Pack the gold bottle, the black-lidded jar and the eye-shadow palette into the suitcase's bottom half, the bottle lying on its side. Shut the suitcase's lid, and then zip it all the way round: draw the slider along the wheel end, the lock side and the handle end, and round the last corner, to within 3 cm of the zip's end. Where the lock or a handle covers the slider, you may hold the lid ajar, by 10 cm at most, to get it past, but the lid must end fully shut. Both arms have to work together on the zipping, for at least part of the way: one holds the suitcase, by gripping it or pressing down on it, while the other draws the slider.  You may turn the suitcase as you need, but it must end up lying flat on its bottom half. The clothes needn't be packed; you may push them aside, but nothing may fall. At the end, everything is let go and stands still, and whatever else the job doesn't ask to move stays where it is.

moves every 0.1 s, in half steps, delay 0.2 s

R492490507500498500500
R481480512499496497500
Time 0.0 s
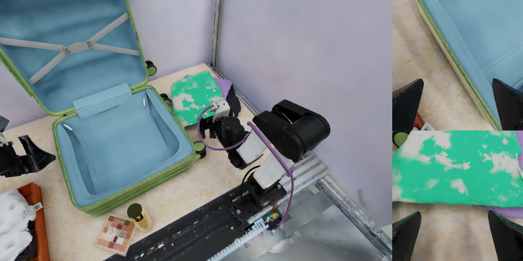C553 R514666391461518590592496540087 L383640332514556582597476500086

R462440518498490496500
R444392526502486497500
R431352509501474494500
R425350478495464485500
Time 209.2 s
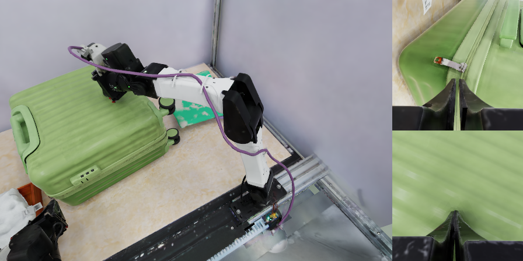C553 R424621383419541542546500589000 L393657302438536569476407527004

R507532495494500490500 L499492511501510503500
R507532495494500490500 L498488512503508502500
R507532495494500490500 L497488514505508503500
R506532497494500490500 L495486513505508503500
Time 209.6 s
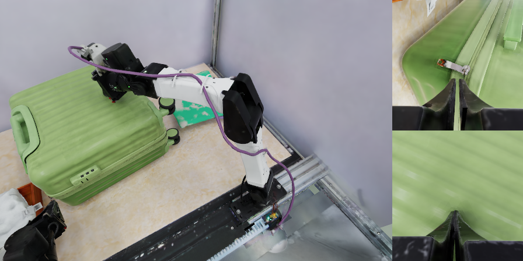C553 R424621383419541542546500589000 L393658302440538570475408529004

R506532497494500490500 L493484512504506505500
R507532495494500490500 L495484513504508505500
R507532495494500490500 L495484513504508505500
R506532497494500490500 L494484515504508505500
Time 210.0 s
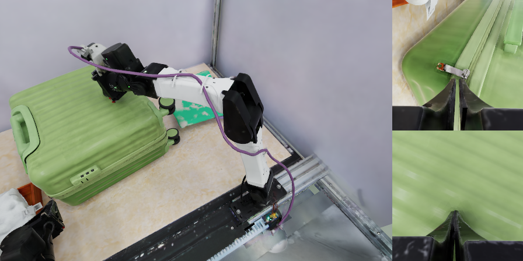C553 R424621383419541542546500589000 L391658302440539570475408530004

R506532497494500490500 L494482515507506504505
R507532495494500490500 L496480516507508504505
R507532495494500490500 L494478515509508505500
R506532497494500490500 L493478517508508507500
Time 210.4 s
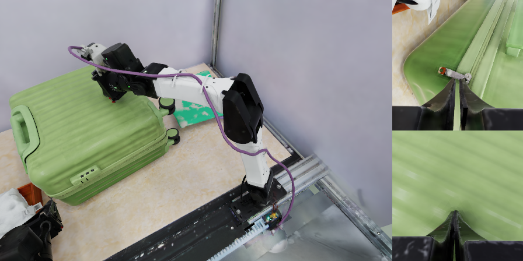C553 R424621383419541542546500589000 L390659302441540570475408531005

R506532497494500490500 L495478518506508506500
R506532497494500490500 L495478518506508506500
R506532497494500490500 L493476517508508507500
R507532495494500490500 L490470517509508508500
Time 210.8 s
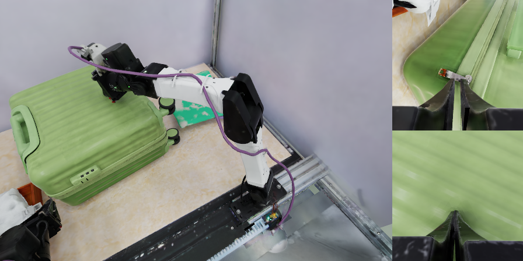C553 R424621383419541542546500589000 L389660303443541571475409532006

R506532497494500490500 L492468518509508508500
R506532497494500490500 L492468518509508508500
R506532497494500490500 L493466521509508508500
R507532495494500490500 L491466520509508508500
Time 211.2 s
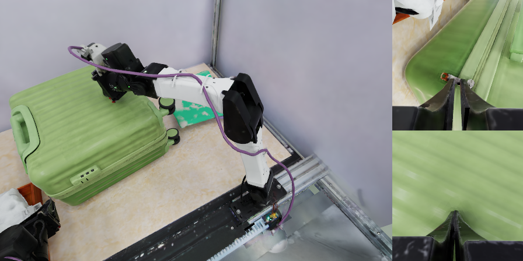C553 R424621383419541542546500589000 L388661303444541571475409533006

R506532497494500490500 L491464520511508509500
R506532497494500490500 L490462522511508509500
R506532497494500490500 L490460522511508509500
R506532497494500490500 L492462523511508509500
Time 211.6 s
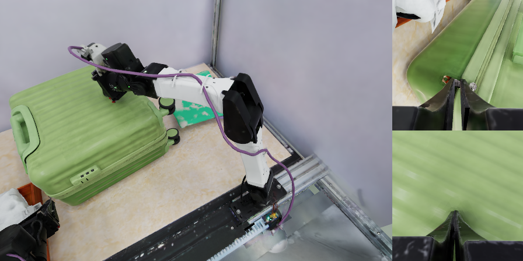C553 R424621383419541542546500589000 L387661303445542572475409534006

R506532497494500490500 L489460524511508509500
R507532495494500490500 L491458525511508509500
R506532497494500490500 L489458524511508509500
R506532497494500490500 L489456524513508510500
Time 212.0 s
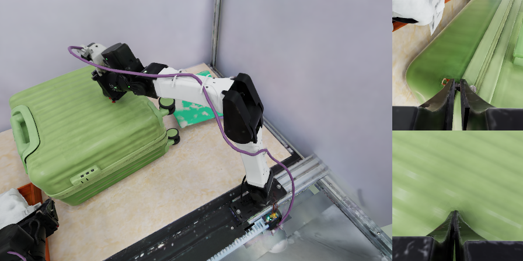C553 R424621383419541542546500589000 L387662304446543573475410534006

R507532495494500490500 L489458524513508510500
R507532495494500490500 L489458524513508510500
R506532497494500490500 L491458525511508509500
R506532497494500490500 L489456524513508510500
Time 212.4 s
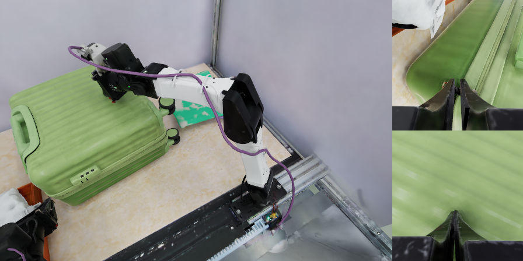C553 R424621383419541542546500589000 L386663305447544573475410535006

R506532497494500490500 L488456525512508511500
R507532495494500490500 L486456524512508511500
R506532497496500491500 L487454527512508511500
R506532497494500490500 L486452524513508510500
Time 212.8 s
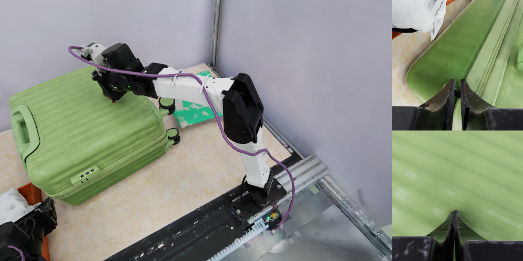C553 R424621383419541542546500589000 L385663306449544573474410536006

R506532497494500490500 L485452526515508511500
R506532497494500490500 L485450526515508511500
R507532495494500490500 L484448528515508513500
R507532495494500490500 L486448529515508513500
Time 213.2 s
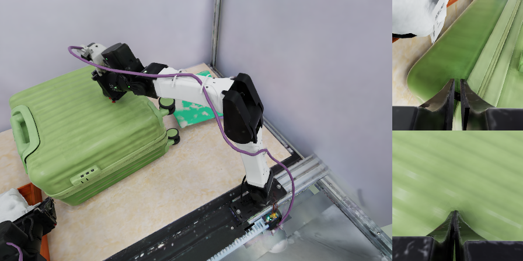C553 R424621383419541542546500589000 L385664306450546574474411538006

R506532497494500490500 L486448529515510513500
R506532497494500490500 L486448529516510512500
R506532497494500490500 L485446531516510512500
R507532495494500490500 L485446531515508513500
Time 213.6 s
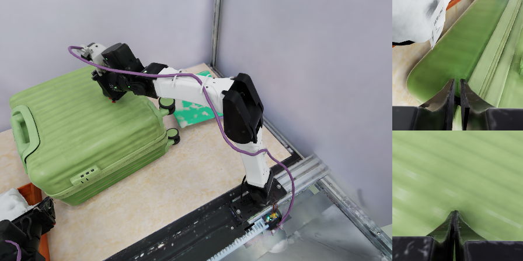C553 R424621383419541542546500589000 L384664307451546574474411538006

R506532497494500490500 L488446530515510513500
R507532495494500490500 L488446530515510513500
R506532497496500491500 L488446533516510512500
R506532497496500491500 L488446533516510512500
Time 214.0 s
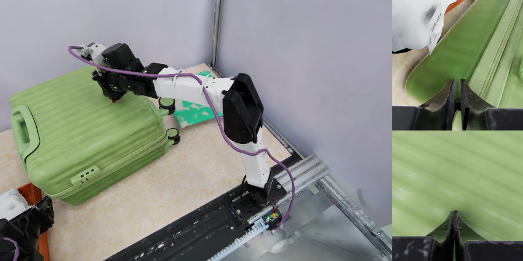C553 R424621383419541542546500589000 L383664307452546574474411539006

R506532497494500490500 L490454529515510511500
R506532497494500490500 L491460527513510510500
R507532495494500490500 L490460526512510511500
R506532497494500490500 L490462526512510511500
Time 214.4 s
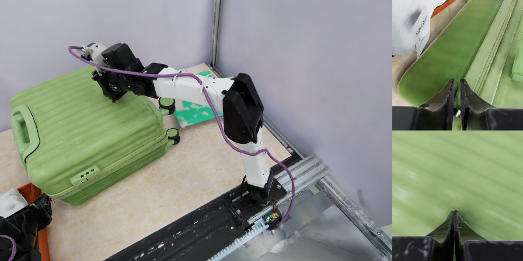C553 R424621383419541542546500589000 L381662309452544576476410537006

R506532497494500490500 L490460526512510511500
R506532497494500490500 L487462527510510510500
R506532497496500491500 L486460524510508510500
R506532497494500490500 L483458522510506510500
